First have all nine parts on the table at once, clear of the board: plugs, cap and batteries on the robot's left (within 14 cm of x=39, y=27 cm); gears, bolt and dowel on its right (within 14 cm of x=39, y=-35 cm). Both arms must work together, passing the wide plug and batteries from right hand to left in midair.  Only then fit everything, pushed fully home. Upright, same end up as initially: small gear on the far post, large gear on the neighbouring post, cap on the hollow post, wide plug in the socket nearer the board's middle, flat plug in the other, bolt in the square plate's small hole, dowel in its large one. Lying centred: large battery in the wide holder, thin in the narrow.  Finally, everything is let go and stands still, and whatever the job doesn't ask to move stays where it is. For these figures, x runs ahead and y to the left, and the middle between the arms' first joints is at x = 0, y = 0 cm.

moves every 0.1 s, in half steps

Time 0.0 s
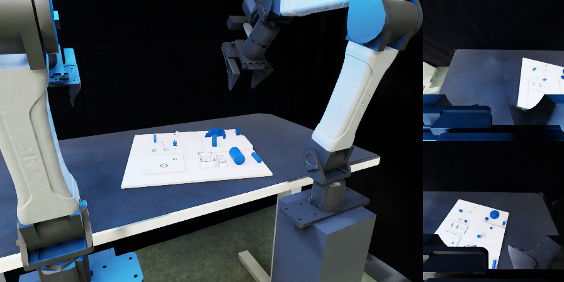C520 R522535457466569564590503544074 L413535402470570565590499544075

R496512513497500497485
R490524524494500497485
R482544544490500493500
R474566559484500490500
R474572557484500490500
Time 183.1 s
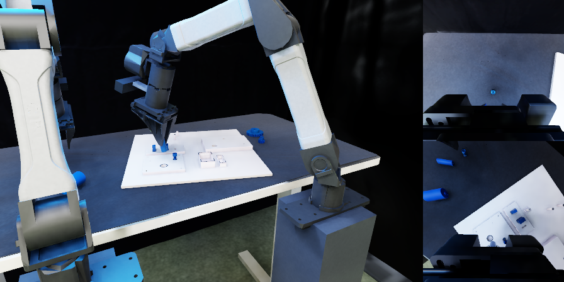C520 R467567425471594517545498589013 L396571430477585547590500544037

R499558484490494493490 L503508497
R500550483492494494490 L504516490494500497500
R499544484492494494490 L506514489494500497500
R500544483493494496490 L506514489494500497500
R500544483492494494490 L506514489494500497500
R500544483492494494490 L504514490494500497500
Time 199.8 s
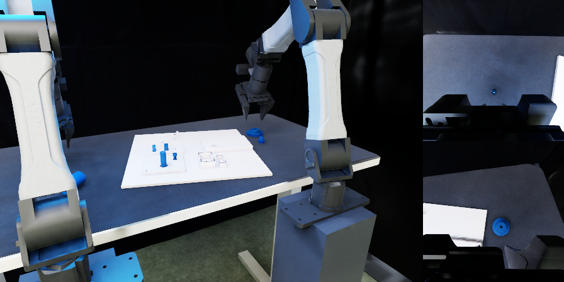C520 R537568486487586550597500525057 L395572433478586546589499545038

R523512531499514499500
R524514533499514499500
R525514531499514499500
R524514533499514499500
R524514533499516499500
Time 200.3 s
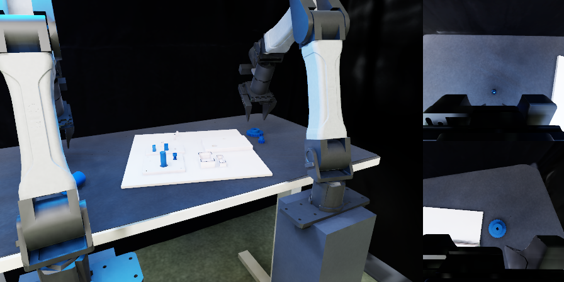C520 R539568488488586550597501522057 L395572433478586546589499545038

R524514533499514499500
R520514528499514499500
R516512524499512499500
R513512521497510500500
R510512521499510499500
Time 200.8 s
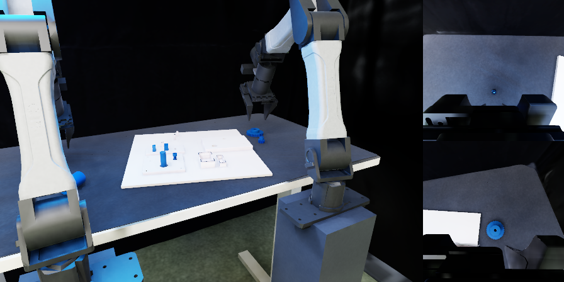C520 R540568490489586550598501521057 L395572433478586546589499545038

R511512520497510497500
R513514518497510497500
R513512513496508499500
R513508504497506497500
R510504501
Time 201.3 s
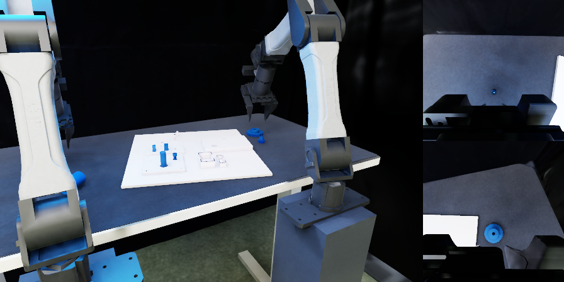C520 R541570492490586550598501517057 L395572433478586546589499545038

R503500497
hold
hold
R499502496
R499502496
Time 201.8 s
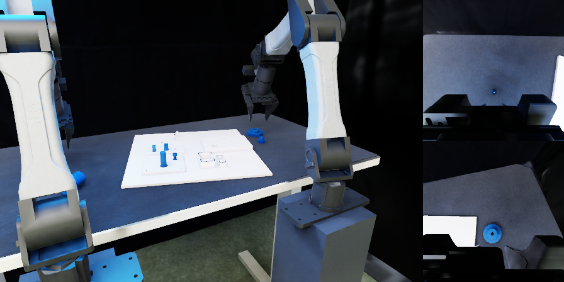C520 R542570493491586551599500516057 L395572433478586546589499545038

R499502496
R497502497
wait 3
L497514508
L494526514
L491538520
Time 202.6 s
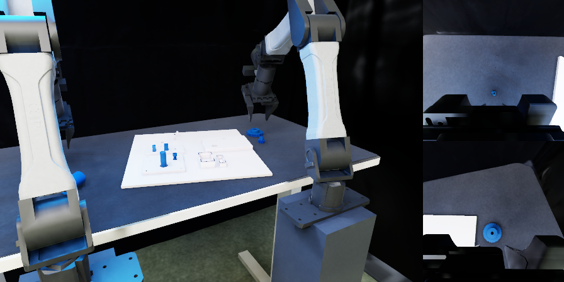C520 R542570492492586550599500516057 L394573433478586546589499545038

L490542521
L490534521
L490522521
L490506518
L489502520506500503500
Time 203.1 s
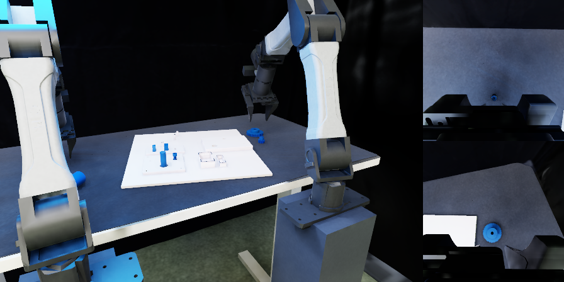C520 R542570492492586550599500516057 L393580435479587544589499545038

L490504521
L490510521
L490514521
L489510520
L490500518
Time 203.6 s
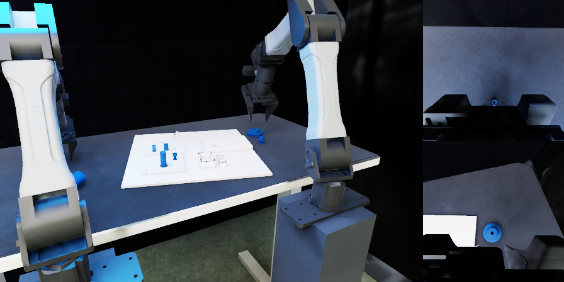C520 R542570492492586550599500516057 L393584436479587544589499545038

L491494517
L493490516
L493492516
L494492514
L494494511
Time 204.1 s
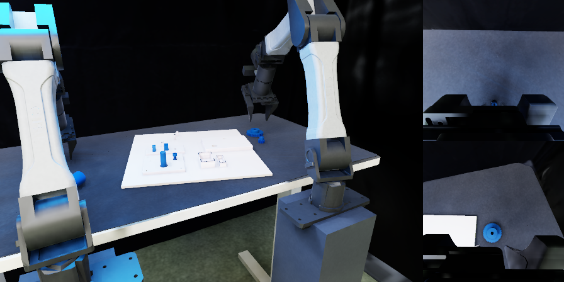C520 R542570492492586550599500516057 L392583438478586546589499545038

L497498506
hold
L501504499
hold
hold
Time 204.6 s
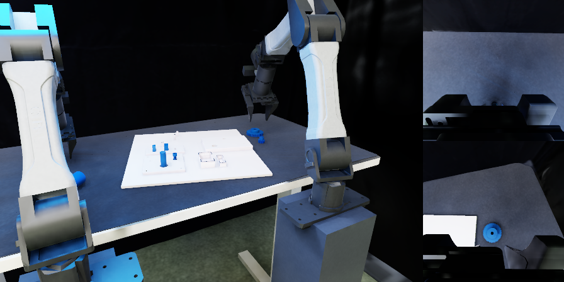C520 R542570492492586550599500516057 L392583438478586546589499545038

hold
L501500499499500499462
L501500499499500499462
L501500499500500500477
L500502497499500499490
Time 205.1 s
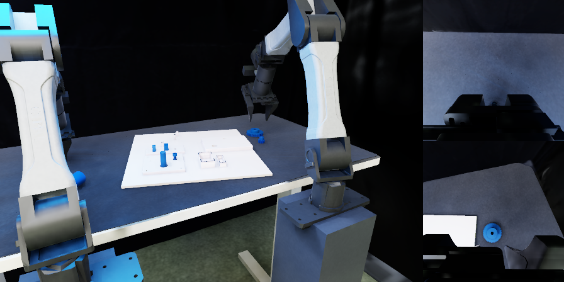C520 R542570492492586550599500516057 L392583438478586546589499545010

L501502496499498499490
L501502496499500499490
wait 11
L503480497
L501460499
L520434506500504500490
L535412516504508501490
L561424524504514501490
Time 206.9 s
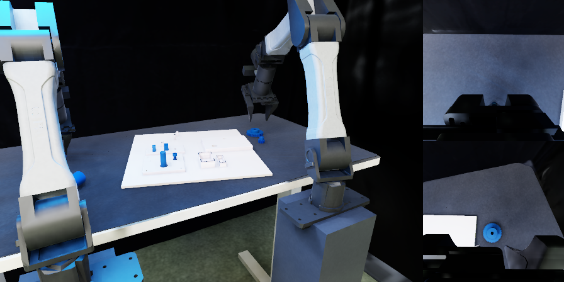C520 R542570492492586550599500516057 L394578439479587544590499543010

L585438528504518501490
L593446531506520503490
L589444533508520503490
L582440534511518503490
L578436535513516504490
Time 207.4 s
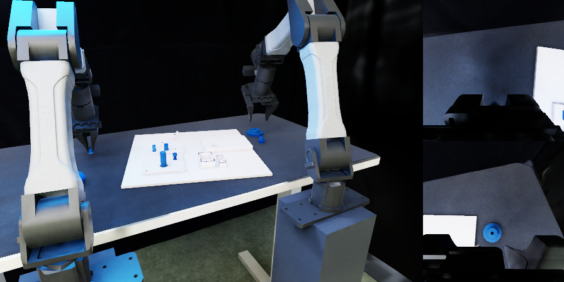C520 R542570492492586550599500516057 L412578444487589543596499529010

L578434538513516504490
L581434541514516503490
L581438541514516503490
L579448537511516503490
L581456535508516503490
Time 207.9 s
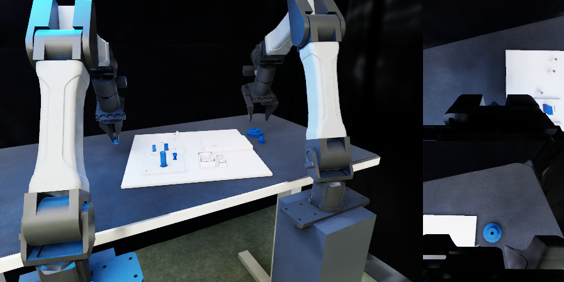C520 R542570492492586550599500516057 L429572451493587548599499516010

L579462534507516501490
L581474533504516501490
L581488530501516501490
L582500526497516500490
L581502524496518501490
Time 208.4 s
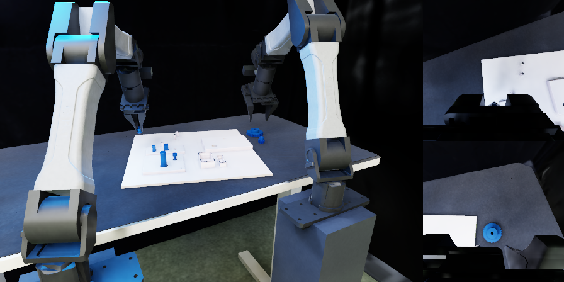C520 R542570492492586550599500516057 L446567458500586552600499502010

L578498524497516500490
L569494521499516501490
L554494514499512501490
L538510510501508501490
L524522507503506500490
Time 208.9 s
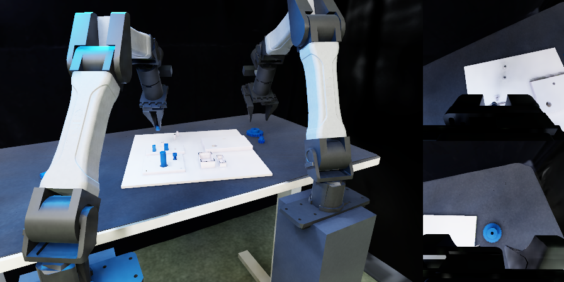C520 R542570492492586550599500516057 L458567462504585552600499493010

L517530509
L516532510506504500490
L514528514506504500490
L513528513
L510522513504502501490
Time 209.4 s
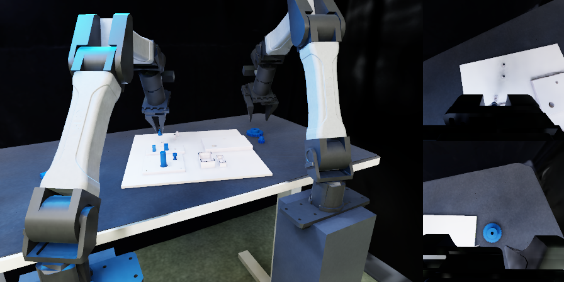C520 R542570492492586550599500516057 L459571462505586551600499492010

L508526511
L507530510500502500490
L506528508
L506524508
L506514508
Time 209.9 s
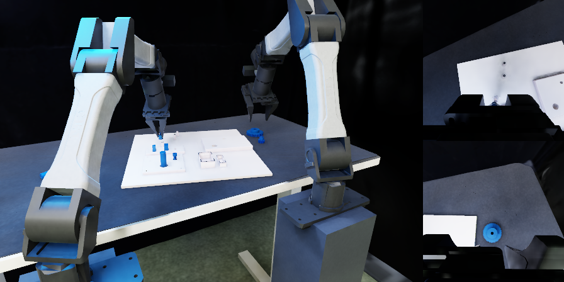C520 R542570492492586550599500516057 L460574462505587549600499492010

L507506510
L507504510
L507504510
L506504508
L504506507
L503508503
